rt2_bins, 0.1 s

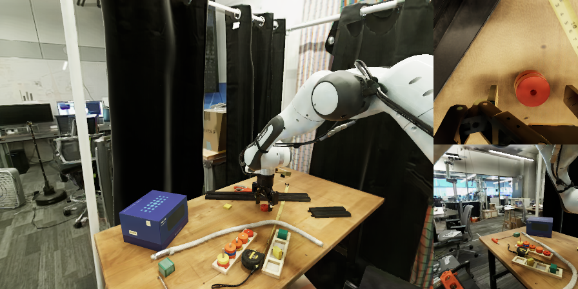R 612 -282 15, 0 1 -100, -97 24 1, 72. Camera 138 468 534, 69 -68 -25, -70 -71 -3

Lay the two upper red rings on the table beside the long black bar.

0 128 128 139 128 128 128 24
